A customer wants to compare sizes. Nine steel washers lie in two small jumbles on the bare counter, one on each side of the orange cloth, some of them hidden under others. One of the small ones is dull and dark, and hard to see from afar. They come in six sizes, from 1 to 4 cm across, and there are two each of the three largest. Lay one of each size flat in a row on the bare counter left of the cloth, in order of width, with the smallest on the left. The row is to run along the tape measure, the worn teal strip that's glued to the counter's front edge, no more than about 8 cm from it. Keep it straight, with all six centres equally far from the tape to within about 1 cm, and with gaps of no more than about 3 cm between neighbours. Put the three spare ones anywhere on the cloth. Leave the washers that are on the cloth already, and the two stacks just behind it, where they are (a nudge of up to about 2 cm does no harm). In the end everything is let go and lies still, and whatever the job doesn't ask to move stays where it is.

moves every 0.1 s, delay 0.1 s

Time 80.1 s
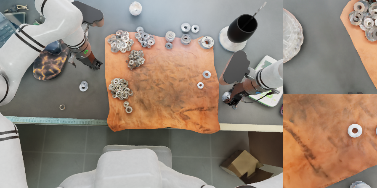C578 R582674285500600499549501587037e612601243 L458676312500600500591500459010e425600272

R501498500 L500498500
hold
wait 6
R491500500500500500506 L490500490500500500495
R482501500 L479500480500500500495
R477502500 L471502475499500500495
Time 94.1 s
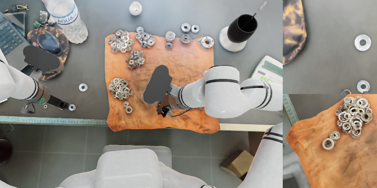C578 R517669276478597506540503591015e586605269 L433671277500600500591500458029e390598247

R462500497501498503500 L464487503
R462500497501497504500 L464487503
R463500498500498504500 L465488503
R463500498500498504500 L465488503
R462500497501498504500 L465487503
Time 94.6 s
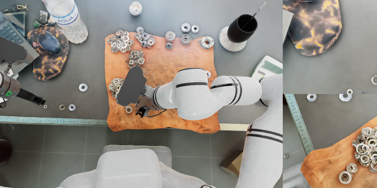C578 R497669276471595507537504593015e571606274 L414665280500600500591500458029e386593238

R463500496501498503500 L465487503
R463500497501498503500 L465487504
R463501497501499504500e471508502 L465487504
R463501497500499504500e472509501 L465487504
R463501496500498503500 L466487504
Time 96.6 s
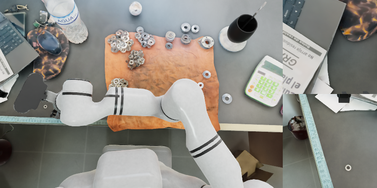C578 R430673276454588509529505596015e521609267 L392656282500600499592500460029e385587233

R486505498 L499498502
R488504498501499501500
R493503498
R497505499e498494499
R499507500e499494500
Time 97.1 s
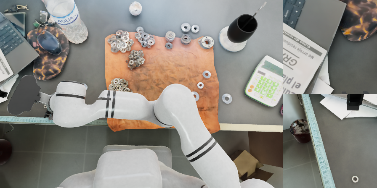C578 R425676275452587509528505596015e518609264 L392656283500600500591500460029e385586233

R498505501
R498506501
R499506500
R500505500
R500505501
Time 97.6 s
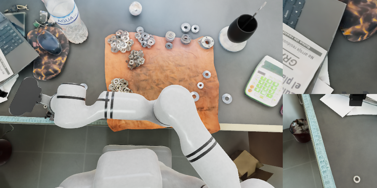C578 R424678275452587509528505596015e517609264 L392656283500600500591500460029e385585233

R500504501500501500514e499496500
R500502501500501499506e499495500
hold
hold
hold
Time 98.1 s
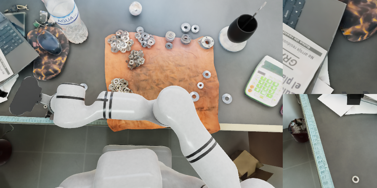C578 R424679276452587510529505596022e517607264 L392656283500600500591500460029e386585233

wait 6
R504487500
R508473500
R513471502500500501524
R519477504500501500524
R528488505499502498515
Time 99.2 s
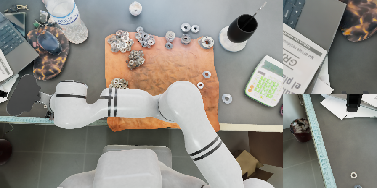C578 R428671275453588509528505596036e521604266 L392656283500600500591500460029e386585233

R532494505499502498500
R535499505499502497500 L514504502500500500510
R536500506499502497500 L528507504500500500510
R536500505499502497500 L536509505500503500507
R537500505499502497500 L536510505
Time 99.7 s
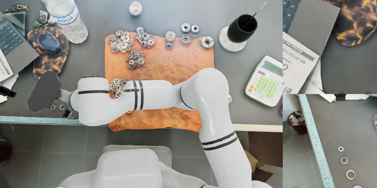C578 R444669275457590509531506595045e532602272 L398658284500600500592500461038e386586235

R536500505500502497500 L536510505
R536500506500503497500 L536510505
R536500505499503497500 L536509505
R537500505499502497500 L535509505
R536499504499502498500 L535509505
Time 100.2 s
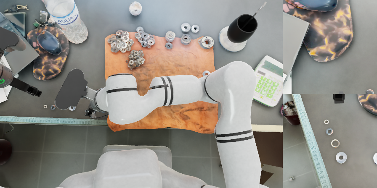C578 R463669276463592508534505594045e545601276 L416662286500600500592500461039e389589242

R536499504499503498500 L536509505
R536500505499503497500 L536509506
R536500505499502497500e526505501 L536509506
R536499505499502497500e527506500 L536509505
R537500504499503497500 L536509505
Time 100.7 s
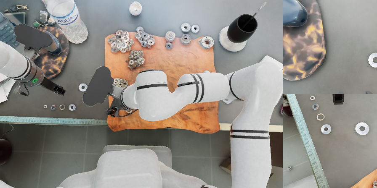C578 R482669277468595507538505592045e560602276 L435667288500600500592500461039e396593253

R536500504499503497500 L536510505
R536500504499502497500 L537510505
R536500504500502498500 L523505503
R537500504500503498500 L509501501e505507505
R537501504499503497500 Le500506501
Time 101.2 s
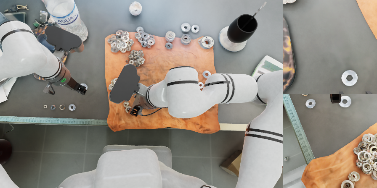C578 R499669277473596507541505591045e573602274 L447670289500600500591500459039e404595261

R537500504499503497500 L500502499
R537500504499502497500
R537501504499502497500
R537501504499503497500e525504488
R537500503500503496500e524504487
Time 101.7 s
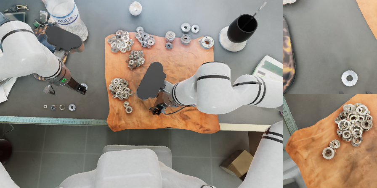C578 R517670278478597506544505590045e586602269 L447670289500600500591500459039e404596261

R537501502499503496500
R537501502499502497500
R538501503499503497500
R538501503499503497500
R537500503499503497500
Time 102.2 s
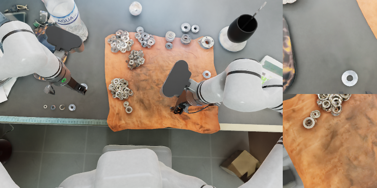C578 R535670278483599505546504589045e597602261 L447670289500600500591500459039e404596261

R537500503499504497500
R537500503499504497500
R538501502499503496500
R538501502499503496500
R537500502499503497500
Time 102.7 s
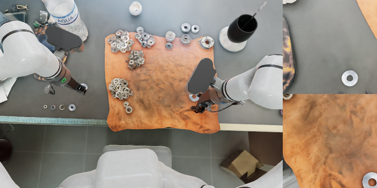C578 R553670279489599503549503587045e606601251 L447670289500600500591500459039e404596261

R537500502499504497500
R538501502499504497500
R538501502499503496500e510502484
R538500502499503496500e508502485
R522500501
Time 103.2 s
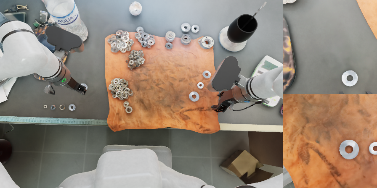C578 R573670280495600501552501585045e612600242 L447670289500600500591500459039e404596261

R520500501500503498500
R522500502
R524500502499502498500
R514500501
R512500500
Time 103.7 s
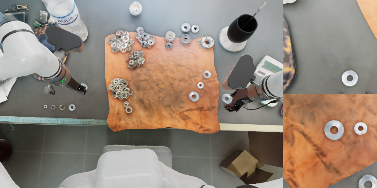C578 R581670280497600500555501584045e614600238 L447670289500600500591500459039e404596261

R513500500500501499500
R513500501
R510500501500501498500
R509500501
R508500501
